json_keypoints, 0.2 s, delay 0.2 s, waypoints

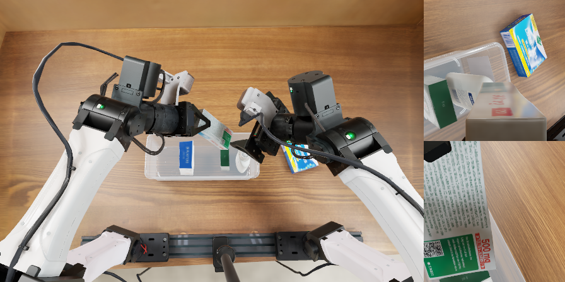R 269 -47 243, 31 64 -70, 89 -45 -1, 95. L 276 50 246, 17 -70 -70, -21 -72 67, 24. Camera 61 30 788, 30 -1 -95, -1 -100 0
{"right": {"points": [230.8, -124.0, 326.5, 217.1, -20.8, 243.5, 320.0, -72.8, 242.0]}, "left": {"points": [255.7, 133.8, 329.3, 271.9, 34.4, 260.4, 281.0, 65.9, 231.1]}}

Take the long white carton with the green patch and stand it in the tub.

{"right": {"points": [201.0, -174.8, 296.7, 204.8, -77.9, 205.4, 290.6, -155.2, 200.1]}, "left": {"points": [239.0, 104.9, 342.1, 269.4, 29.9, 251.1, 275.4, 66.5, 232.4]}}
